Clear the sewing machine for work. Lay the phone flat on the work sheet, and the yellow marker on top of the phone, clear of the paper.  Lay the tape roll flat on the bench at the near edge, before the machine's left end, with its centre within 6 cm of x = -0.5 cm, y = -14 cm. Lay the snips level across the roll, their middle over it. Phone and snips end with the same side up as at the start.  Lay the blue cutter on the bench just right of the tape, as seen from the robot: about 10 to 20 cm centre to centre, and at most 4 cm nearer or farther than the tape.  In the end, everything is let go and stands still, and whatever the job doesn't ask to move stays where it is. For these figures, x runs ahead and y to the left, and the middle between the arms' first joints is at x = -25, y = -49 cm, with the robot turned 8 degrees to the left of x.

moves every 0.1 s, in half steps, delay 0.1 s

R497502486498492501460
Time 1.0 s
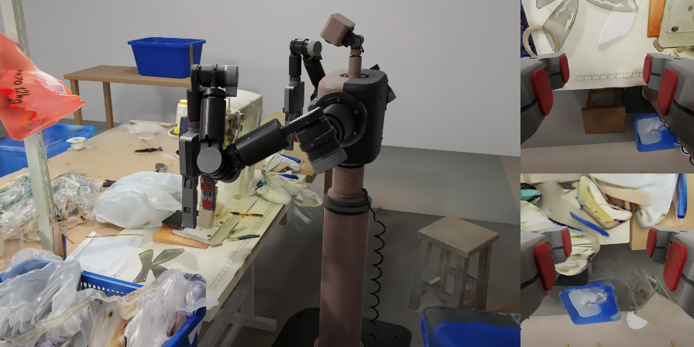C520 R535674814500600501541499591104e565620824 L453670618498600502540499592105e467618588

R491502473496486502460
R483506444492470501460e500490506 Le498482468
R475508417488456503460e497488503 Le497476460
R473508399487454505484 L497500493
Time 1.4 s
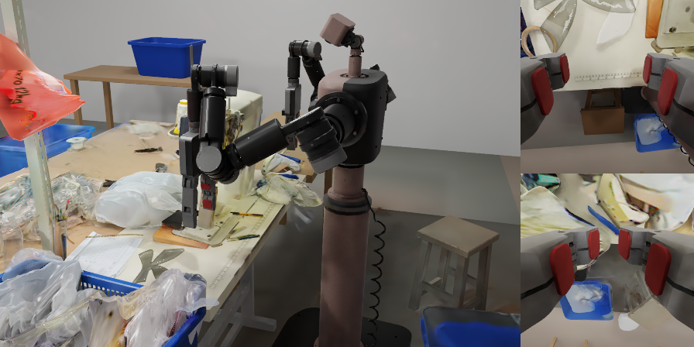C520 R533675804500600496524504597023e564620823 L453670619498600503540498592106e467616586

R469508379486454508500
R472506369489464509508 Le500478470
R474502368489472511500e465506456 Le500476463
R474500368492478512500e464504454 L500500496
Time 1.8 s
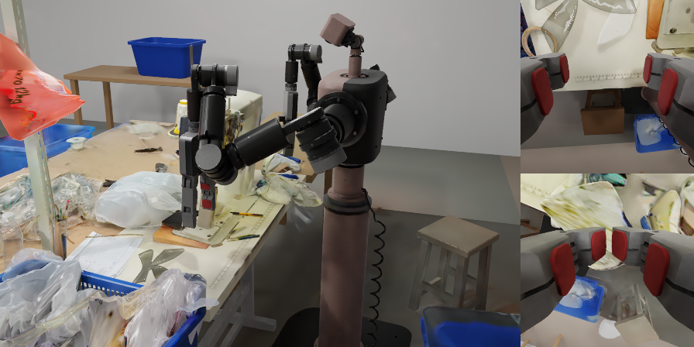C520 R527676779496599487494513599013e558622816 L452670618498600502539499592106e466614583

R474500370493486514500
R472500369493488514500
R470500370493492514500
R458502372493494516500 L494506507502506499500e500492485
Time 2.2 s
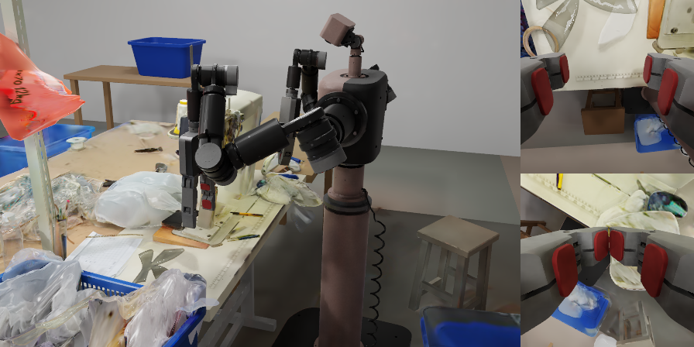C520 R520677751487597481483517597011e550623804 L453670618498600502539499592106e466613581

R451504375494494518500 L488510514504514500500e502498488
R433508389495494519500 L475520528507530501500
R418514400496492521500 L464530543511544500500
R401522422499492524500e502540441 L455542558515554500500
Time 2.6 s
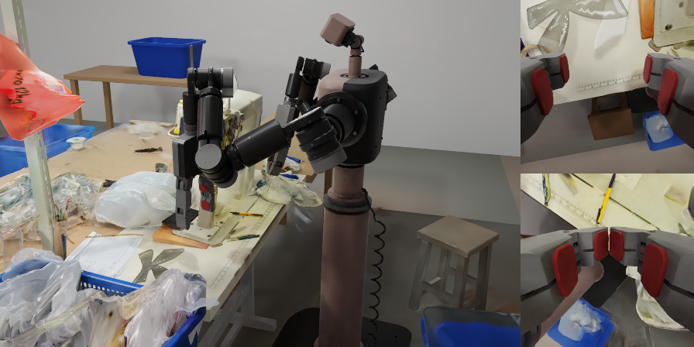C520 R507678725475594476475518595011e545626790 L449673623498600507556495583106e467614580

R387528441501492528500e509548449 L446548568519564503500
R383534457501494528500 L442550569520566507500
R379538474503498529500 L440550570521566509500
R377542486505504533500e549588426 L444548573522566511500
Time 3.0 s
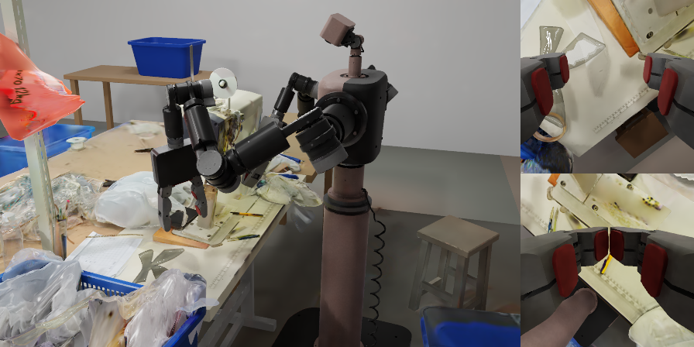C520 R482684713456586474466511593011e548636780 L437682638501598522589489545106e467618582

R378544492505506533500 L446546574525566513500
R383550505503516533500 L449544571524564516500
R382550518504524535500 L451540570525560518500
R403554523497528529500 L461530562522550517500
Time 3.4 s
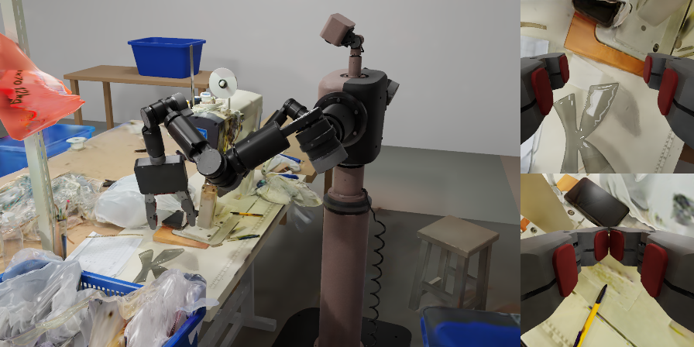C520 R458690712435573479470501595011e558651768 L427691652506593536600494500106e467619586

R416548528490530528500 L469524552518542517500
R446536527492520518500 L478516535514528512500
R472528520498512510500e528516473 L484508519509514507500
R486514512500506504500e521510472 L490502508504506505500
